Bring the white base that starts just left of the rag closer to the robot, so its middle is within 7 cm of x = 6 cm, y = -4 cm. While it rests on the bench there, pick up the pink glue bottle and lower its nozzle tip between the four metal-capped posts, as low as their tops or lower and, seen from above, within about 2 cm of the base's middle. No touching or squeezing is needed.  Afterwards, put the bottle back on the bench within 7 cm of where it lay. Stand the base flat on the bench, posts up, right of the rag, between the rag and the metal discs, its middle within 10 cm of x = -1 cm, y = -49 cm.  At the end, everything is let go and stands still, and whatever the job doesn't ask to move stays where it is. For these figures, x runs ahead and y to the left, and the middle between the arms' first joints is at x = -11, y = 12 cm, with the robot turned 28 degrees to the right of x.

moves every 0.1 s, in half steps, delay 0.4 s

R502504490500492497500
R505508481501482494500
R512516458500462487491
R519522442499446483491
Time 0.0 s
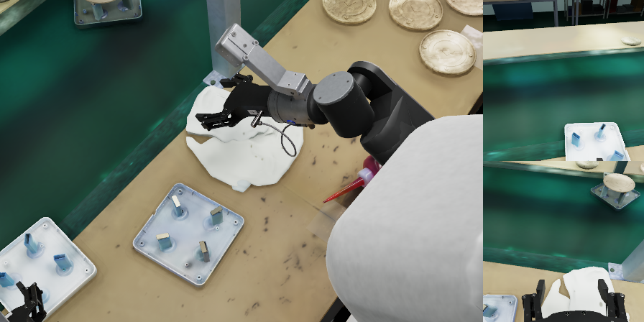C560 R488706397430558542549498587071e598700332 L418704308442556559572502570071e506697214

R527526438502440480487
R528532437503438479491
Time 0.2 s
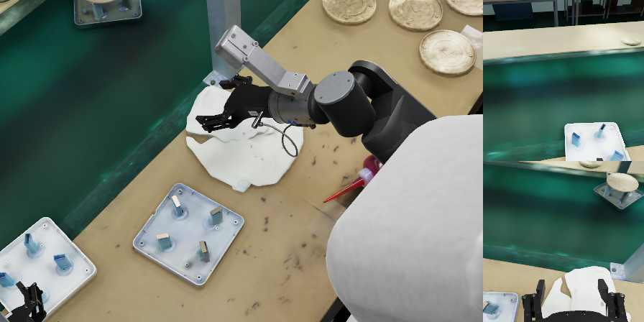C560 R488706395429559538546497589071e600699334 L418704308442556559572502570071e506697214

R529536434502438477488
R527534436502438477492
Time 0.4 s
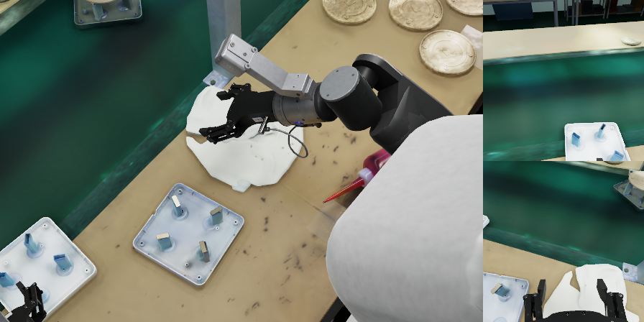C560 R489708389426562525530497595066e606695340 L418704308442556559572502570071e506697214

R525528443502440480489e499422592
R522524448502444483492e482436578
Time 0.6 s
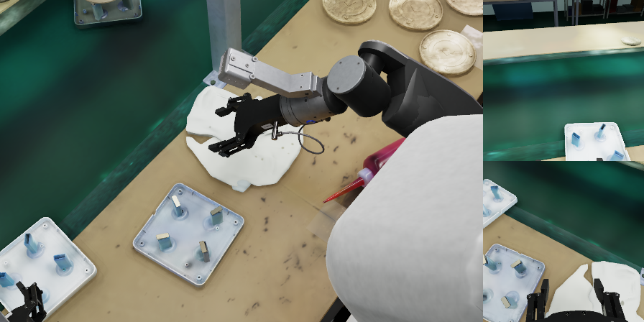C560 R491710382426566509508496600058e613689350 L418704308442556559572502570071e506697214

R516518469503462487493
R507510484504478492500
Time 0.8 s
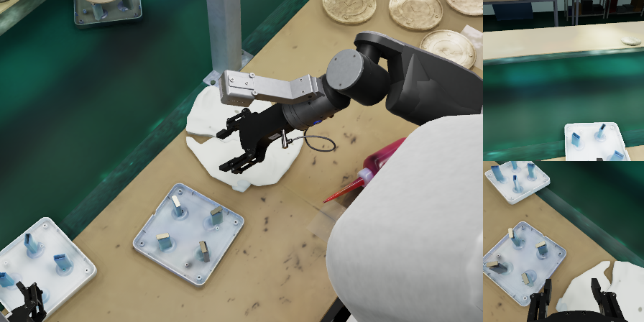C560 R494714374431572492485496599051e616681360 L418704308442556559572502570071e506697214

R502504493502490496500
hold
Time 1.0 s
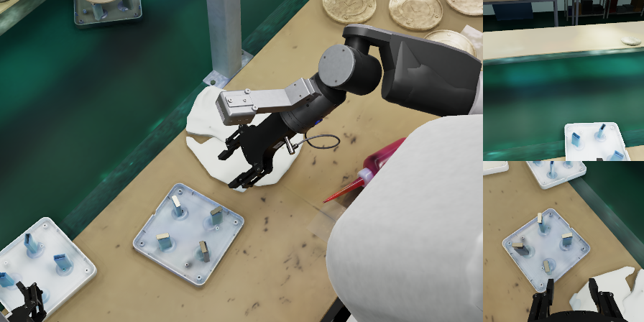C560 R497717367439576477463499593045e616674368 L418704308442556559572502570071e506697214

hold
hold
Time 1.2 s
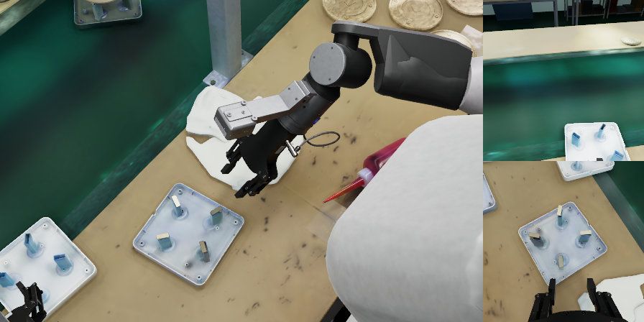C560 R498718363445578471452500588041e614671373 L418704308442556559572502570071e506697214

hold
hold
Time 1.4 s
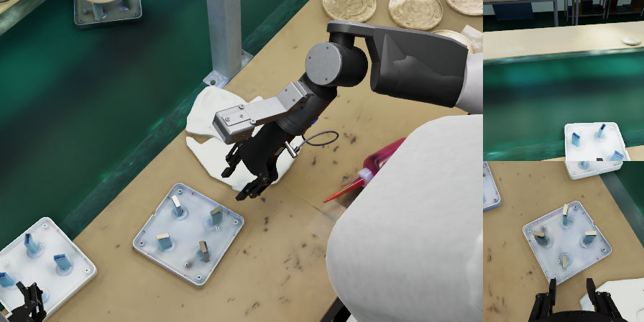C560 R498719363447579469450500587040e613670374 L418704308442556559572502570071e506697214

hold
R491518486500502500495
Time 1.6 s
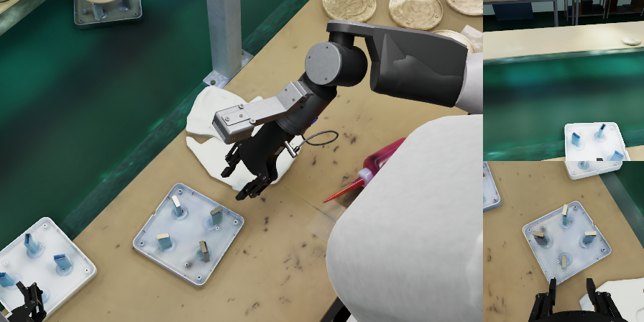C560 R498719363447579469450500587040e613670374 L418704308442556559572502570071e506697214

R480538473500502500495
R468554462497500500487
R461562462497500500489
R467546473498500501490
R477526482498500501495
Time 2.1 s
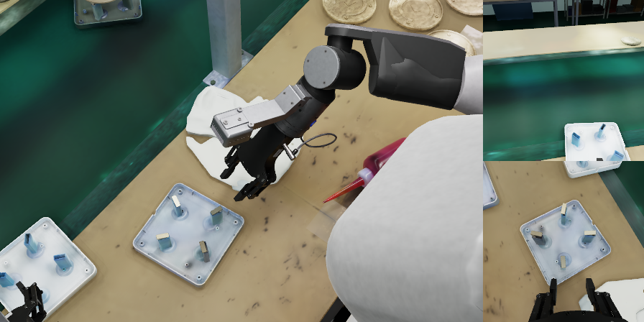C560 R497721362447579471451499587037e612672373 L418704308442556559572502570071e506697214

R488510495500500500475
R495504497500500500477
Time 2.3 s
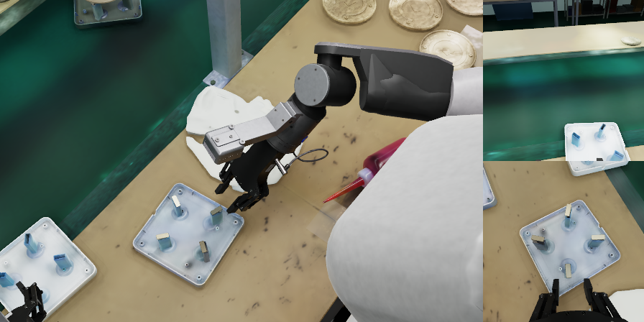C560 R494727358447579470451500587030e609675371 L418704308442556559572502570071e506697214

R497500500500500500488
R499500498500500500492
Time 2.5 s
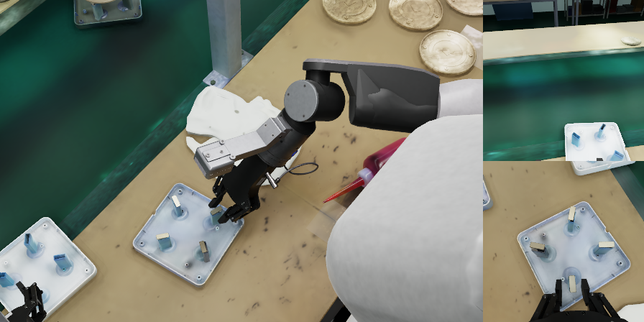C560 R491731356447579470451500587024e607678370 L418704308442556559572502570071e506697214

R499500498500502500492
R499500498500502500492
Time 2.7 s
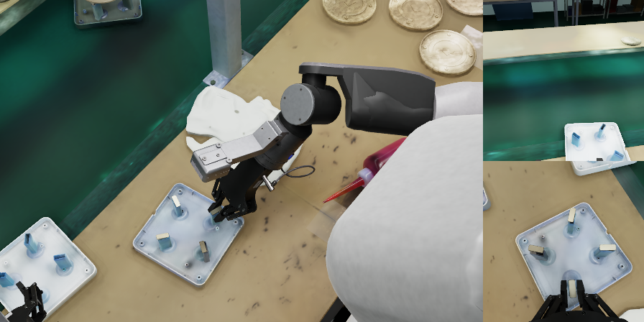C560 R490732356447579470451500587011e606679370 L418704308442556559572502570071e506697214

hold
hold
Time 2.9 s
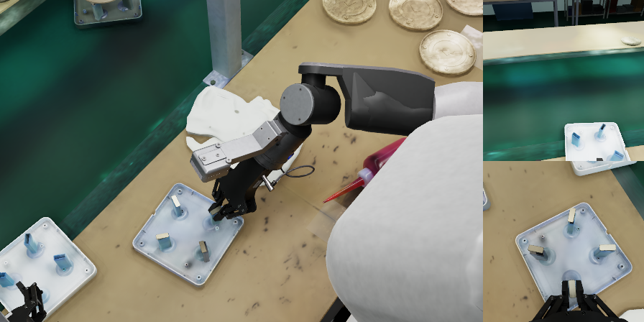C560 R490732356447579470450500587009e605679370 L418704308442556559572502570071e506697214

R500476500
R500450500
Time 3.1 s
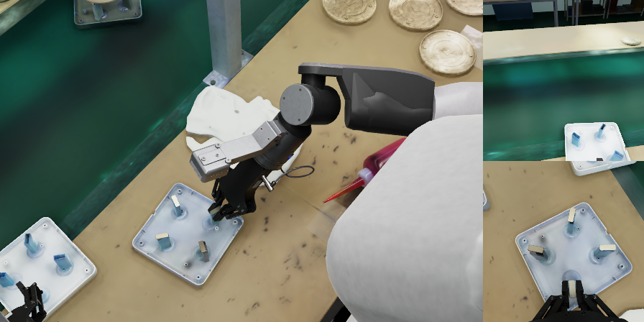C560 R490732356447579470451500587009e605679370 L418704308442556559572502570071e506697214

R496456501
R495480504
R500496500
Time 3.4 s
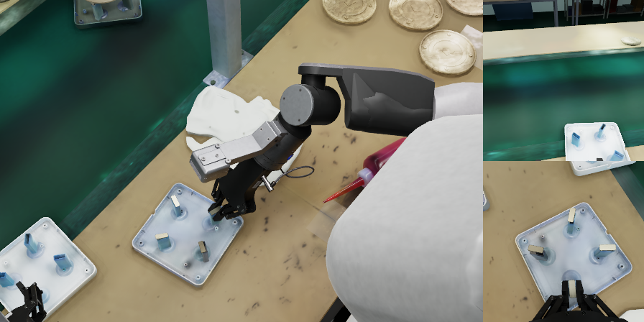C560 R490732355447579470451500587009e605679370 L418704308442556559572502570071e506697214

R500496500
R500496500
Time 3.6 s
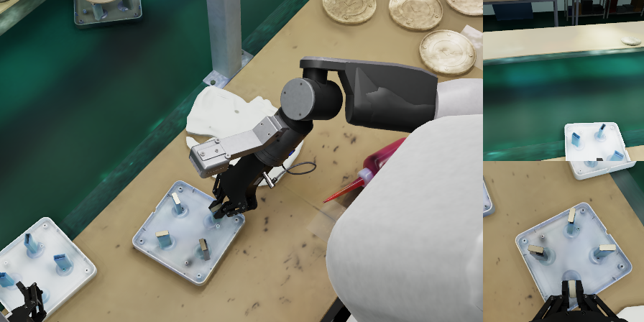C560 R490728355447580470451500587009e605678371 L418704308442556559572502570071e506697214

R498496501
hold
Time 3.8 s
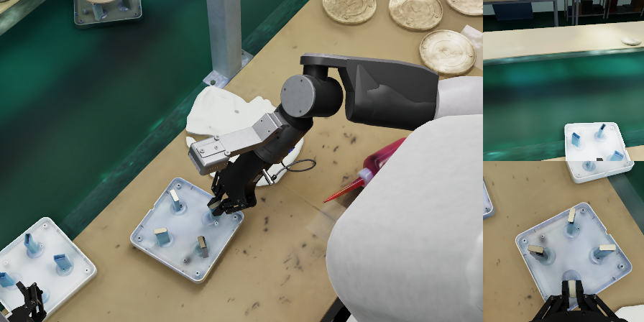C560 R490727355447579470451500587009e605678371 L418704308442556559572502570071e506697214

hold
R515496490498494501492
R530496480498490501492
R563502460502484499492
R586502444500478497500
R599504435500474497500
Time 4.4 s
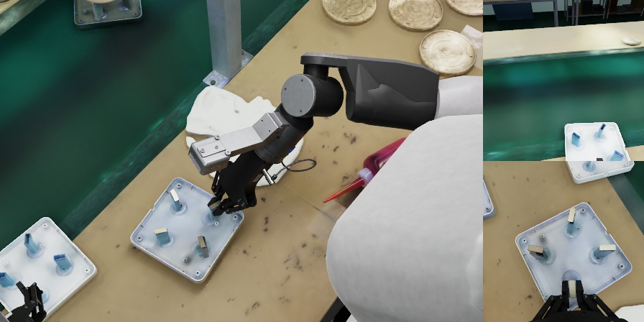C560 R490726355447579470451500587009e606678371 L418704308442556559572502570071e506697214

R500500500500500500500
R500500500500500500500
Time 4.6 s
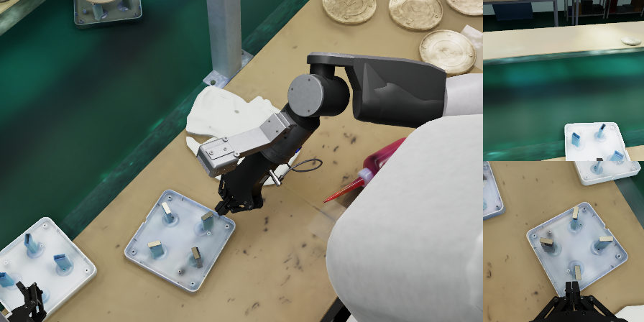C560 R494725352447578467447499585000e609675371 L418704308442556559572502570071e506697214

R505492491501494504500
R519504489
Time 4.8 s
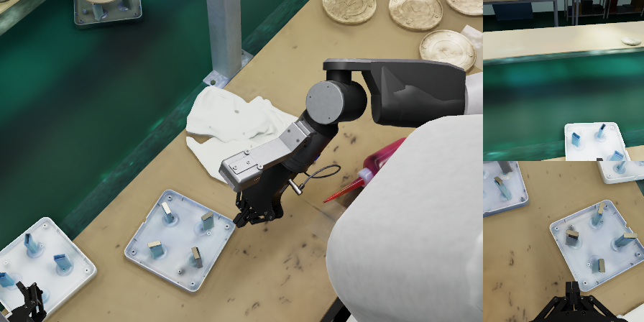C560 R502724346450578463440499580000e615672371 L418704308442556559572502570071e506697214

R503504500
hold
